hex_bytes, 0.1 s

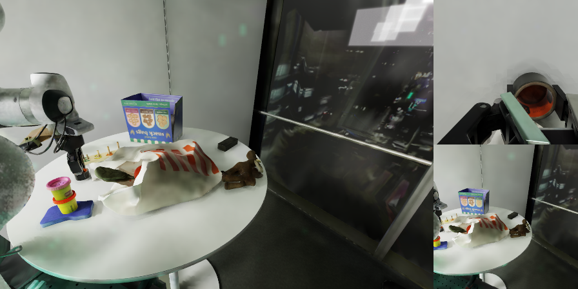R -490 409 560, 0 100 0, -50 0 86, 45. Camera 426, 2 43 90, 100 -4 0

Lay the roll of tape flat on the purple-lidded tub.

8067E16E4800800800F10
